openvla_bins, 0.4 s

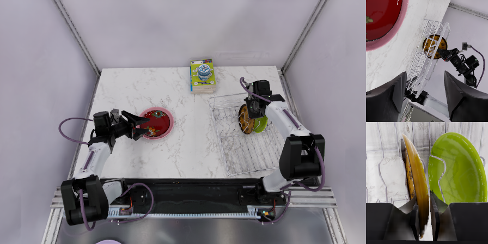R 330 -29 979, 8 2 100, 98 -16 -7, 10. L -167 12 917, 66 -35 67, 17 -79 -58, 56. Camera 955, -3 -49 -87

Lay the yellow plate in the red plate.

129 124 121 128 128 128 0 138 120 112 131 142 119 168
